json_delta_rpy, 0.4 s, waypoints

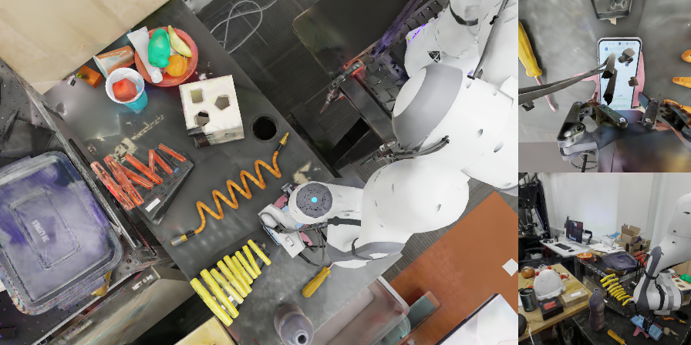R 443 78 19, -1 0 -100, 0 -100 0, 84. Camera 584 72 1186, -10 -12 -99, -78 62 0

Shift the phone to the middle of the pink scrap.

{"arm": {"position": {"x": 1.2, "y": 0.5, "z": -12.2}, "rotation": {"roll": 0.1, "pitch": -0.6, "yaw": 0.5}}}
